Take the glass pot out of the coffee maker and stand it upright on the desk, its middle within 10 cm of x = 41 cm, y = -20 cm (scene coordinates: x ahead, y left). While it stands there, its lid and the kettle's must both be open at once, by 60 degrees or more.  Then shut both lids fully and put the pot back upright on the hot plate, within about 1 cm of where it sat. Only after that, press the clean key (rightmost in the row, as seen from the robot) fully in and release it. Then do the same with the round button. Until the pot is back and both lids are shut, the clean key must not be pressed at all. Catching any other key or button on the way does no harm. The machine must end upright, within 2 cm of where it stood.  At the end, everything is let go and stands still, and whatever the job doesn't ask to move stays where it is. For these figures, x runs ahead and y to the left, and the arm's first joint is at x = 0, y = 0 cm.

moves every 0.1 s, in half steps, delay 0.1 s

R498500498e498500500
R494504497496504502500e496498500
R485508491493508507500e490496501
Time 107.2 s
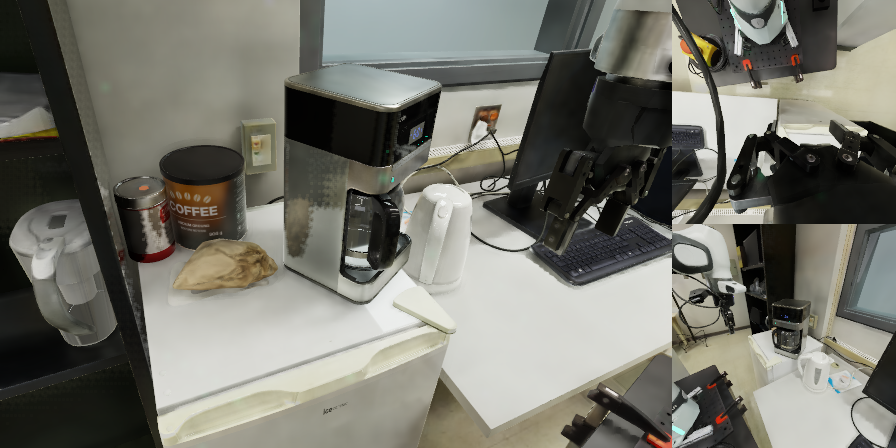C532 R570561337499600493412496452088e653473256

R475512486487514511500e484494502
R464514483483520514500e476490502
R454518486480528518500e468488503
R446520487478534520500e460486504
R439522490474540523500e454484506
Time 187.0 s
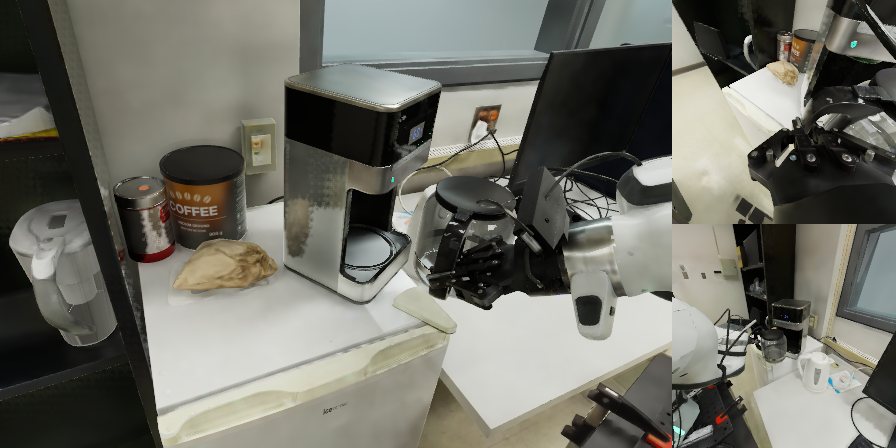C532 R542593361427554542544491589014e685503330

R485504465489466509490
R487504471489470507490e512552523
R485508485490474505490e503548530
R481510494490478505490
R480510498488480505490
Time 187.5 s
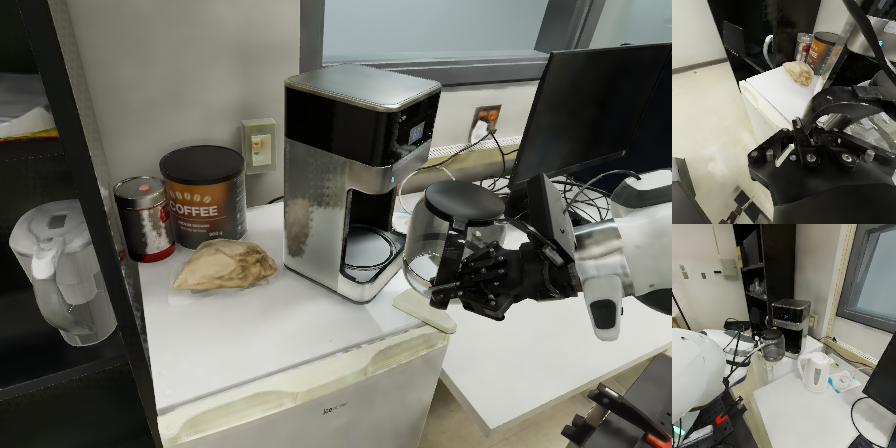C532 R542595357421553530530490595014e688511332

R478510500486480505490
R478510502486480505490e486540542
R480512502486480505490e488540539
R482506498486484505490
R485500493487490507490
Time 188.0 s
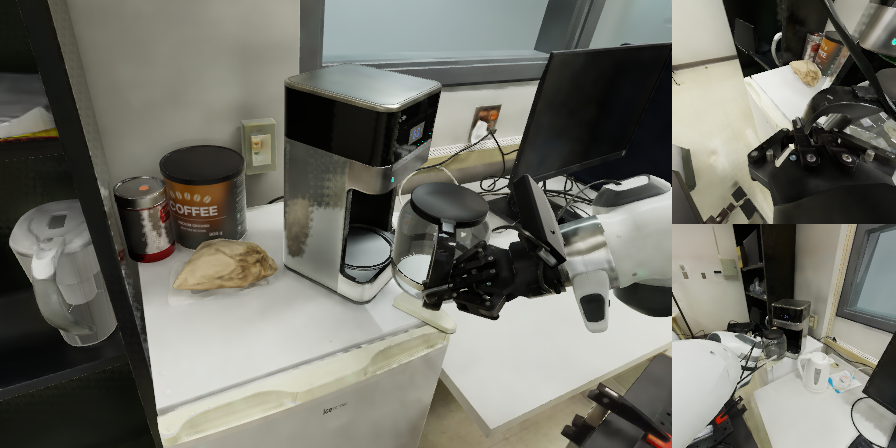C532 R540597359419554523521490597014e687515337

R487496491487492507490
R491494489486494505490
R491494491486494505490
R493494491486494505490
R493496493490496503490
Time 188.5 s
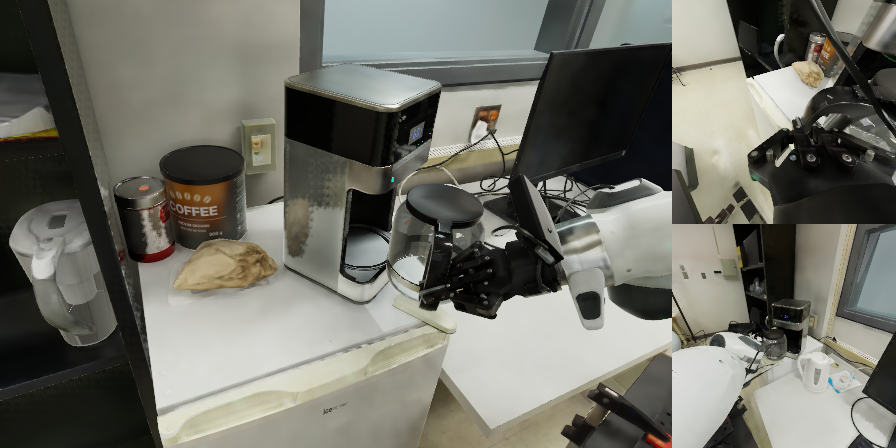C532 R539597359418553519518493598014e687518339

R495498494494496503490
R495500494
R500500496
hold
hold
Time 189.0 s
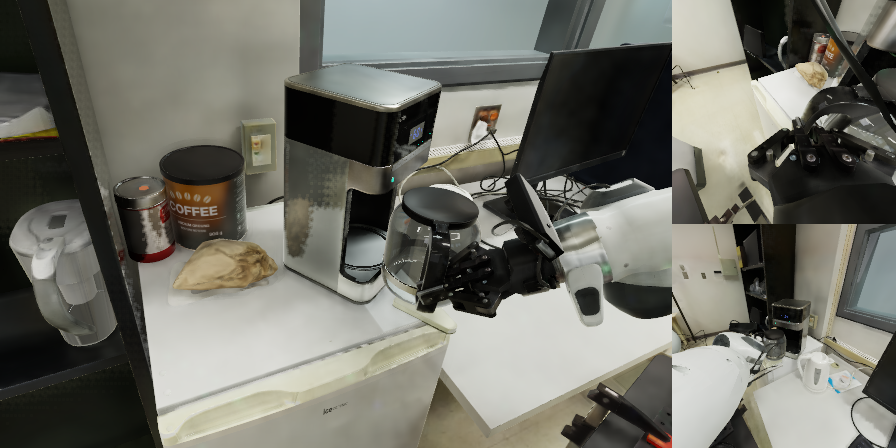C532 R538597358417553516516496599014e686518340

hold
R494500519500496500490
R488500537500488500490
R479502556500482500490
R470506567502478498490e424474562
R467508572502474496490e400460568
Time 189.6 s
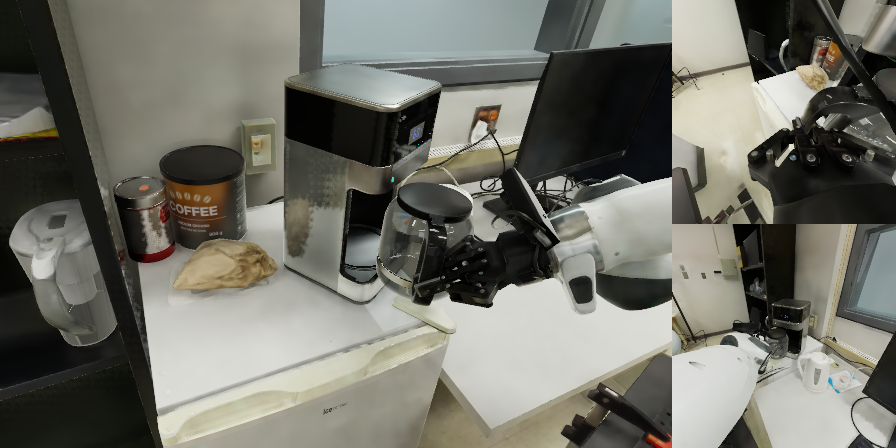C532 R537597362415551512512497599014e682518343

R465508572503472494490
R465506574503470494490
R466500580505470491490
R476498563505480491490
R475498553505488491490
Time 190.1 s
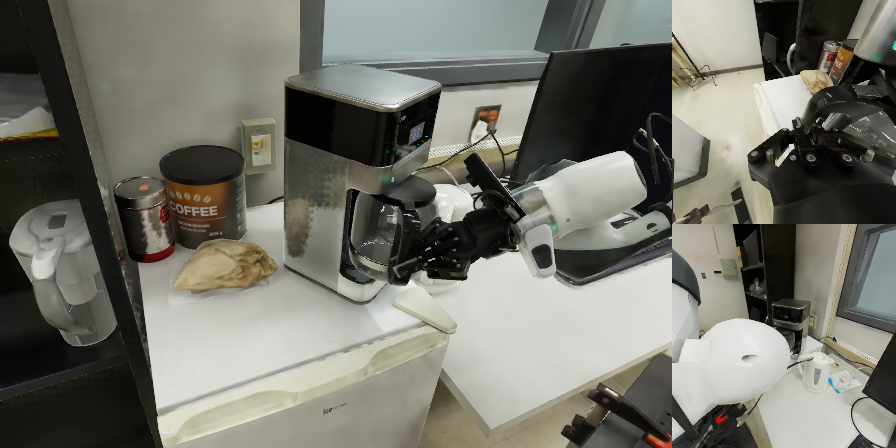C532 R530598374413549497495498600015e666516355

R474496543503492492490
R475496537501496492490e431464513
R477494534499498492490
R483494530501500492490
R486496525503500492490
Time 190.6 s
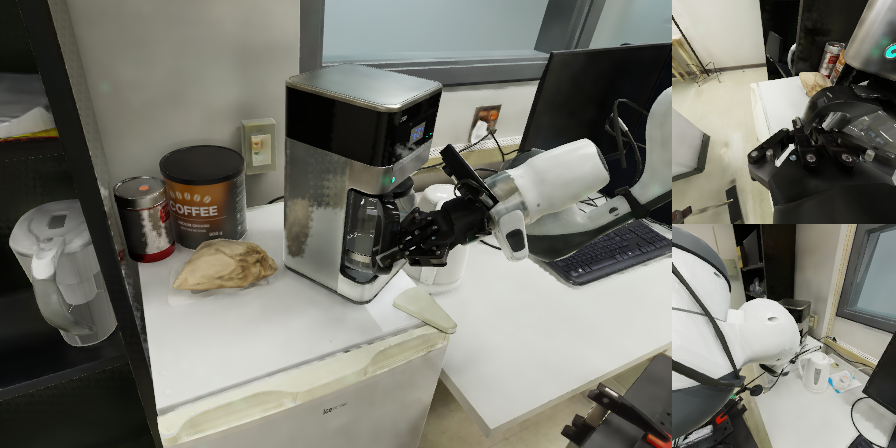C532 R525599380414550492490497599015e655515360

R490496523503500492490
R494496519503500492490
R496500518501500492490
R496504518499502492490
R498508516497502492490
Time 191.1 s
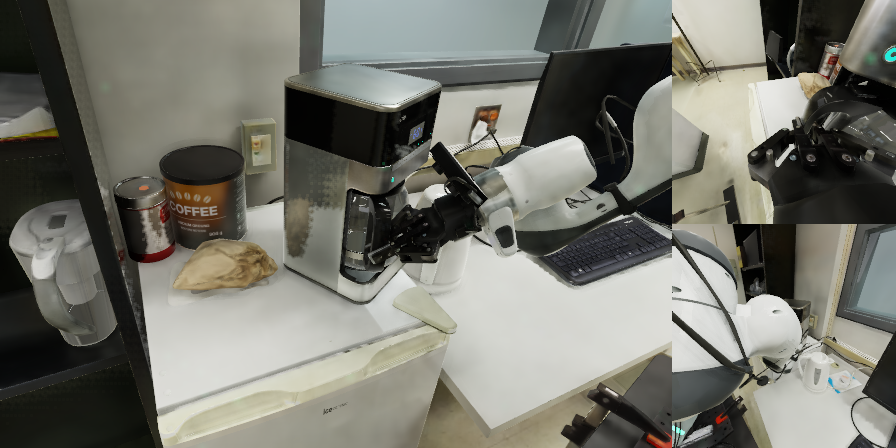C532 R522599382414550492489496599015e651515362

R497512514497502492490
R499512514497502492490
R501510512497504492490
R501506512497504492490
R503506512497504492490
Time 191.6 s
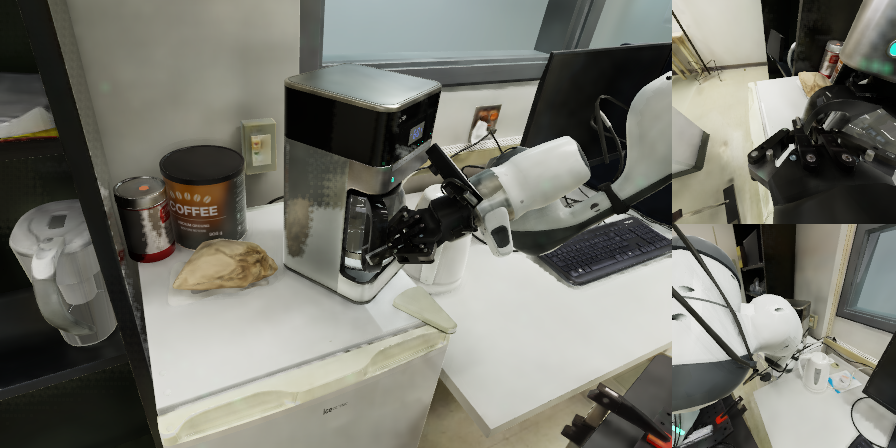C532 R521600382414550491487497599014e649515362

R503506512497504492490
R503506512497504492490
R503506512497504492490
R505504510497504492490
R505504508499504494490
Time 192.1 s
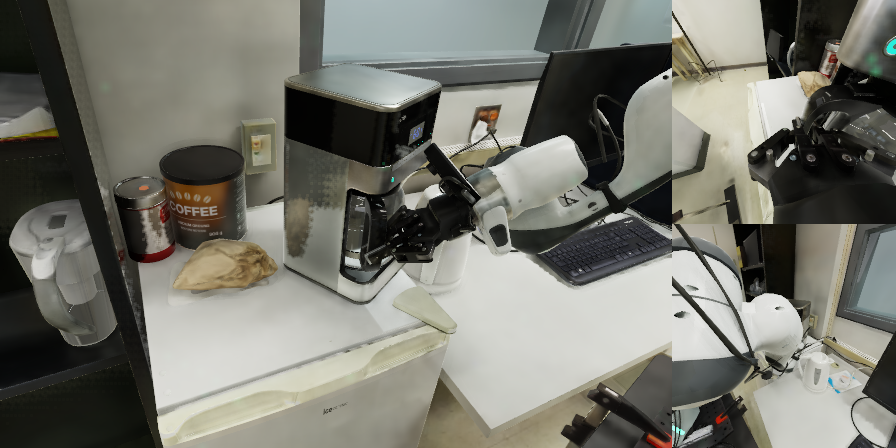C532 R521601383414551491488498599014e648515363

R507504505
R506504503
R506504503
R504502502
hold
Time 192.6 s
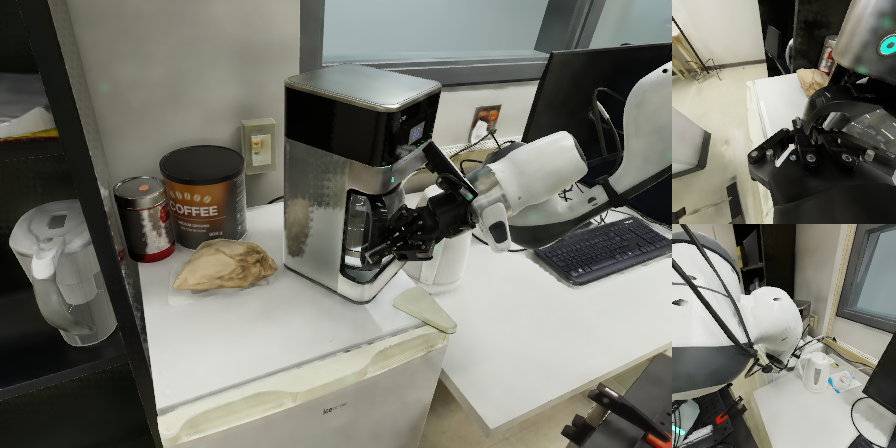C532 R521601384415553491489499599014e646513362

hold
hold
R502500500502500500523
R502500500502500500523
R502500500500500500522
R501496494500500500514
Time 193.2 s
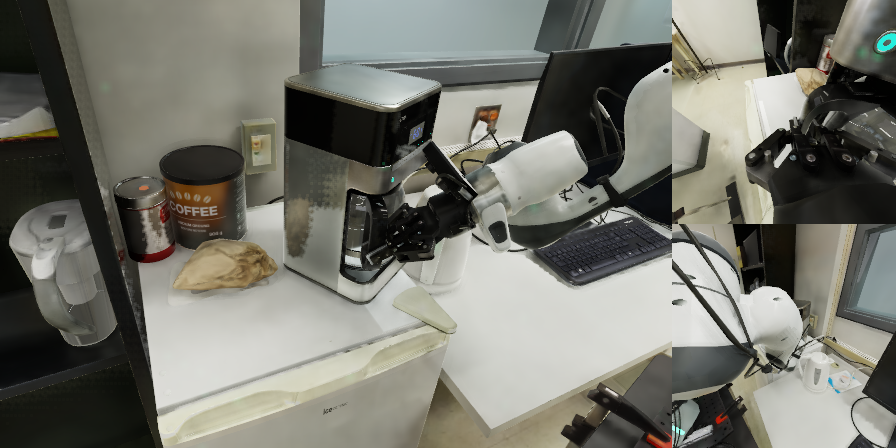C532 R522601385416553492490498599028e647513362

R522484494498506500505
R542470496498514500500
R562458500496522500500
R577452503496528500500
R585450506496532504500
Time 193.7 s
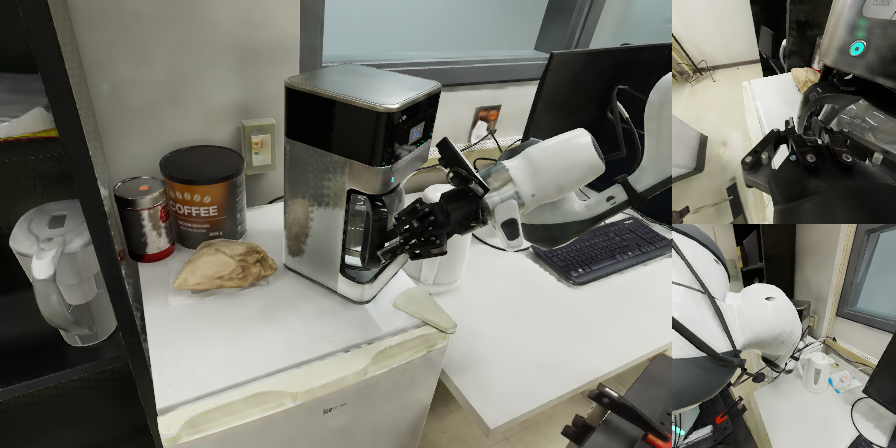C532 R527598386415553498496499600037e654511359

R587452510497532506500
R577456509497530506500
R572454513499530508500
R566450518501530510500
R560446520501528512500
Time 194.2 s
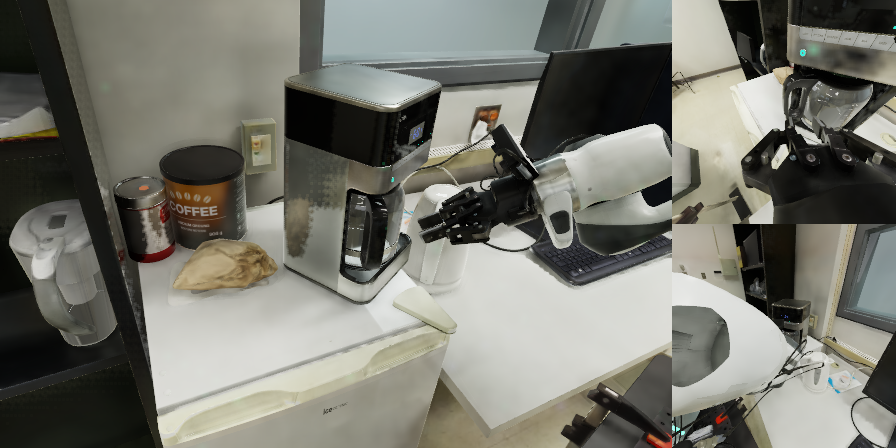C532 R544591390416552515517500599037e673508346

R556430537504534516487
R553414551504540518487
R541394566506546520475
R531382575506548522484
R509388573504542520476
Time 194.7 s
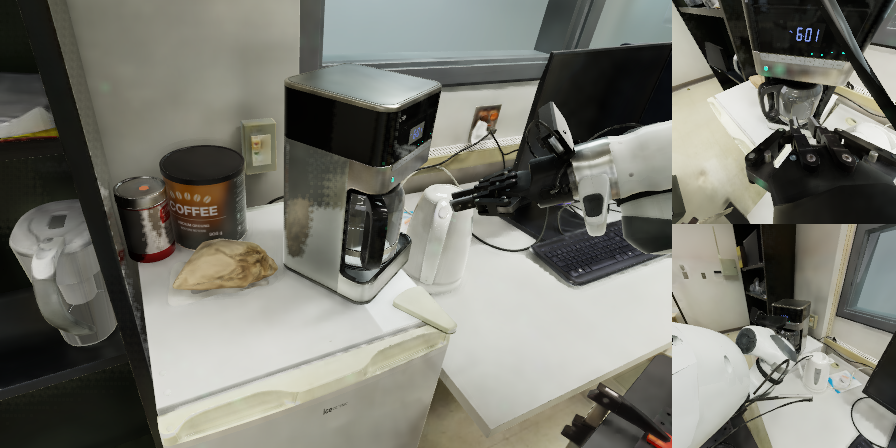C532 R557580400420548536540498591019e687508331

R491400569502534520486e536548480
R473428553502522516495
R463452538499512514500
R465466528499504512500
R466472523499502512500
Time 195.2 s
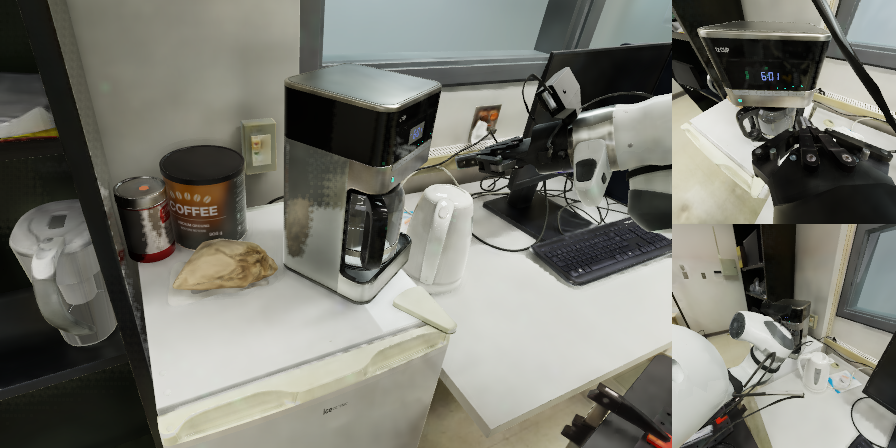C532 R557569409427544552556498582000e692510326

R468474525499500510500
R468474525499500510500
R468474525499500510500
R470476525501500510500
R476476520501500510500
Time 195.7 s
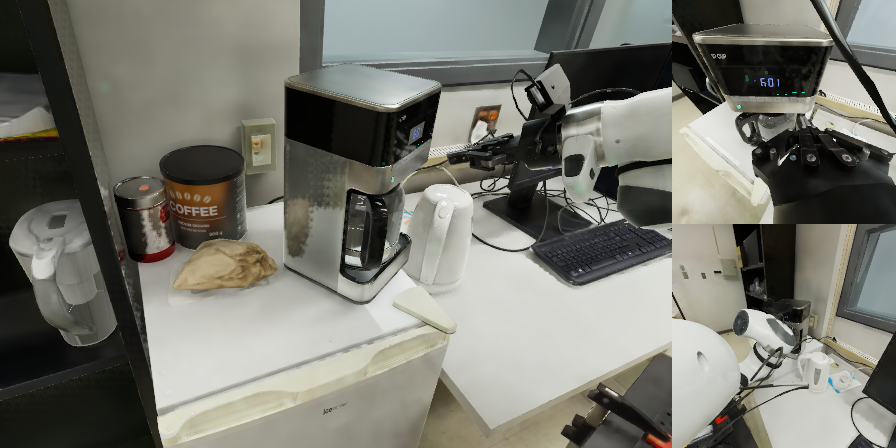C532 R554568411426544552557498582000e691511329

R480478518499500510500
R483478516499500510500
R485478513499500510500
R485478513499500510500
R485480513499500510500
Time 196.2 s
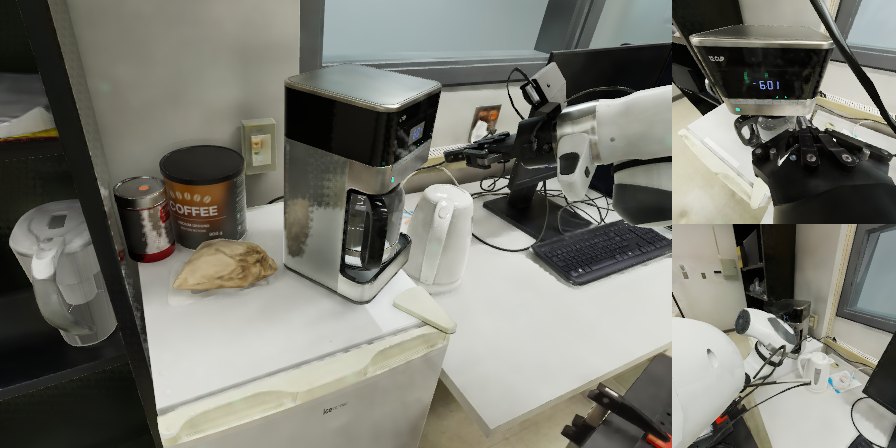C532 R553568412426543552557498582000e690512330

R487480511501500508500
R489486507501498506500
R494492505
R498496502
hold
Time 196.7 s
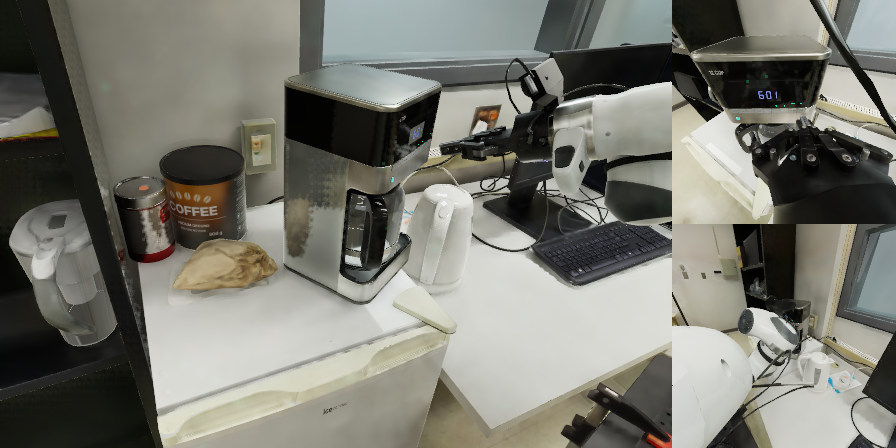C532 R551565414425540552557502582000e691515332

R504502498
R504502496
R504502496
R504502496
R504502496
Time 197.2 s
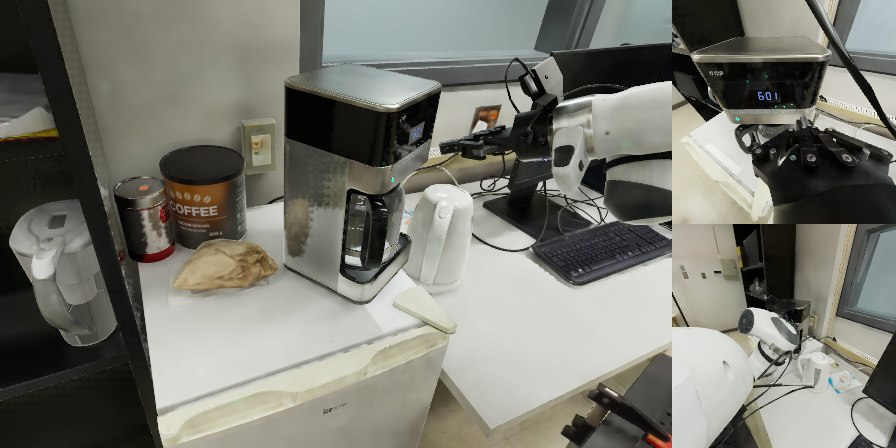C532 R551565414424540552557501582000e691516332

R504502496
R504502496
R504502496
R504502496
R504502496
R504502496
R504504496
R502504496
R502504498
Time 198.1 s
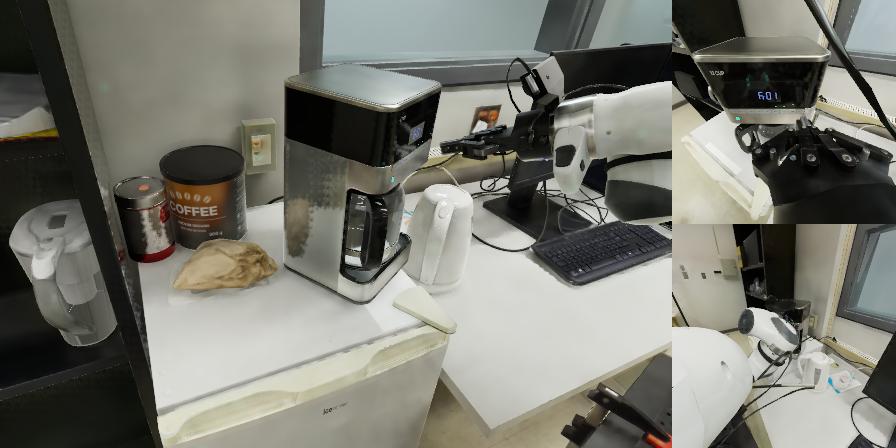C532 R551565414424540552557500582000e691515332

hold
hold
hold
hold
hold
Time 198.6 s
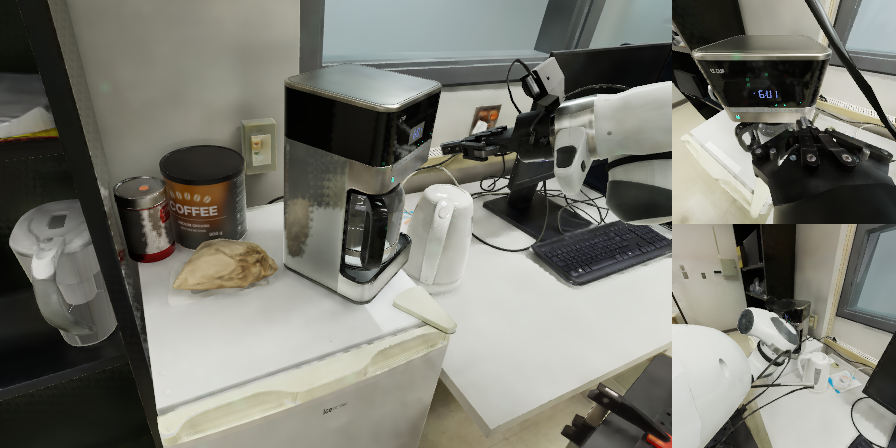C532 R552565414425541552556500583000e690515332

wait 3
R488498505500502500500
R481498510500504500500
R479498510
R475500514
R474498519
R474496523500506502500
R474496527500506502500
R475494531500506502500
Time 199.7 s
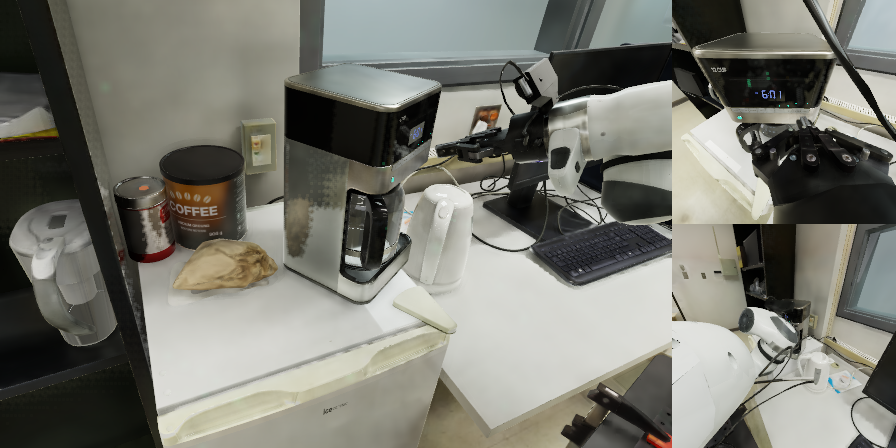C532 R549566413425541551556500583000e689515333

R475494531500506504500
R479494528498506504500
R484496524498506504500
R488496521498506504500
R490498519498506504500
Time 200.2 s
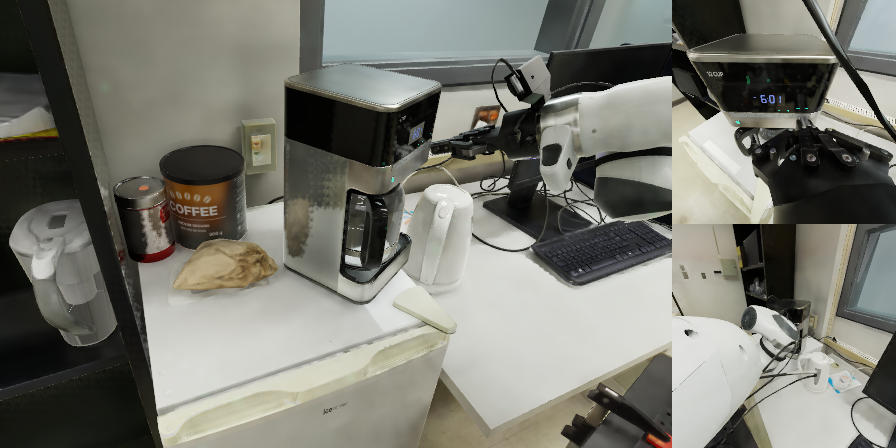C532 R547565415425541551556499583000e688515335

R490498519498506504500
R489496515
R489496511
R493496507
R493496507
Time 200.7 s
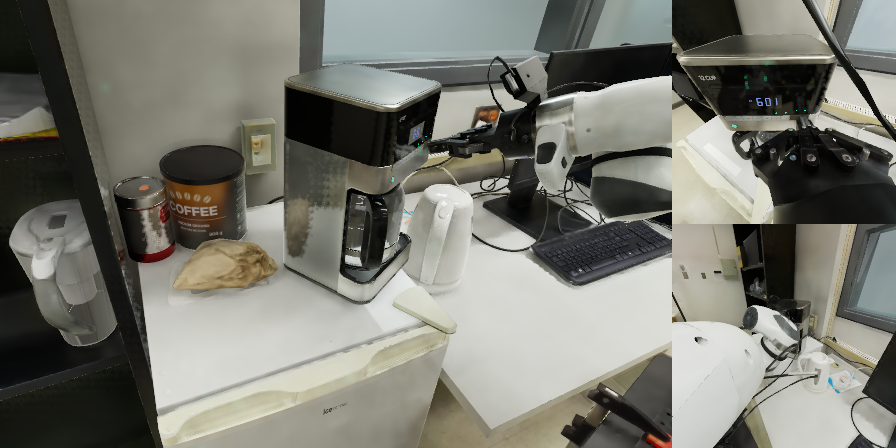C532 R547566416425541552558501582000e688516336

R493496507
R493496507
R493496507
R513496491
R532496477
R528500453
R519502430
R493504412
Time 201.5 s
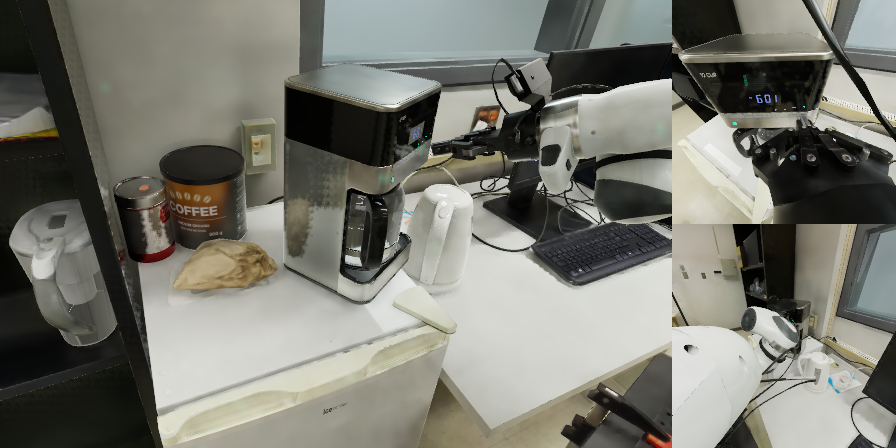C532 R549566414426541552558502581000e689517335

R471506408
R464504421
R458502424
R459500430
R459500434
